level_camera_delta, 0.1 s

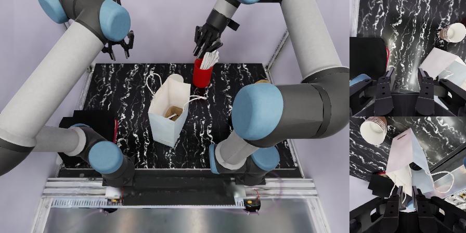R 94 538 616, -46 81 -35, 61 0 -79, 17. L -207 511 577, 0 100 0, 98 0 22, 40. Camera 941, 0 86 52, 100 0 0

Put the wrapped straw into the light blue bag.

R502499503500500500501 L500500500500500500500
